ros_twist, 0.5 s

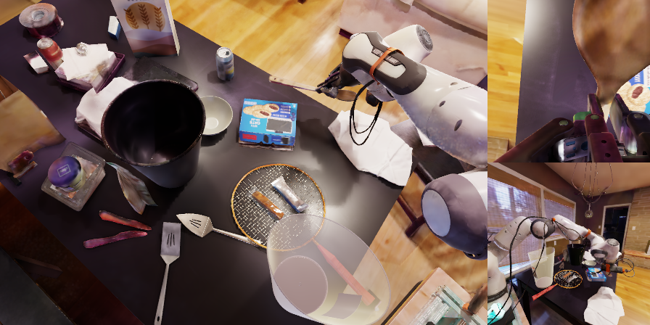R 728 -384 168, 52 19 -83, -42 91 -6, 14. Camera 373 244 959, 35 -30 -89, -65 -76 0

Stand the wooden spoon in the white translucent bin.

twist: {linear: {x: -0.101, y: 0.112, z: 0.122}, angular: {x: 0.00, y: 0.30, z: 0.01}}
gripper: {position: 0.000}
